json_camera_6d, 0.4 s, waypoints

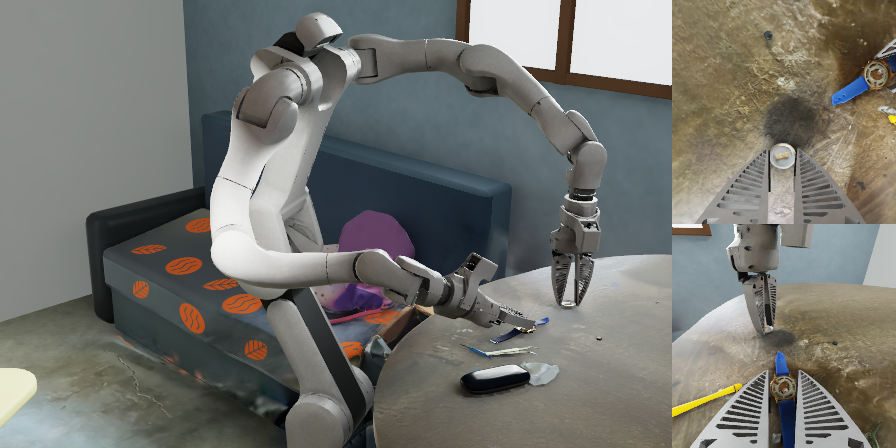R 397 203 1845, 79 29 55, 47 30 -83, 34. L 525 168 1959, -3 95 33, -100 -1 -6, 33. Camera 819, 0 -95 -33
{"right": {"position": [0.397, 0.203, 1.845], "rotation": [0.404, -0.909, -0.104, 0.469, 0.303, -0.829], "gripper": 0.034}, "left": {"position": [0.525, 0.168, 1.959], "rotation": [0.048, 0.327, -0.944, -0.998, -0.011, -0.055], "gripper": 0.033}}

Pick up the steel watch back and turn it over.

{"right": {"position": [0.388, 0.185, 1.846], "rotation": [0.351, -0.934, -0.061, 0.493, 0.240, -0.837], "gripper": 0.046}, "left": {"position": [0.470, 0.131, 1.953], "rotation": [0.296, 0.155, -0.942, -0.897, -0.294, -0.330], "gripper": 0.030}}
